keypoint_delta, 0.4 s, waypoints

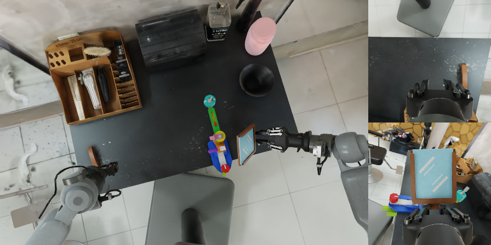R 267 972 64, -82 55 13, -12 -40 91, 26. L -270 1005 -41, 6 97 22, -96 12 -27, 42. Camera 1150, 1 99 12, 100 -1 0

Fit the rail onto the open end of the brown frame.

R500500500498495512502506487 L410580514465494483470509499
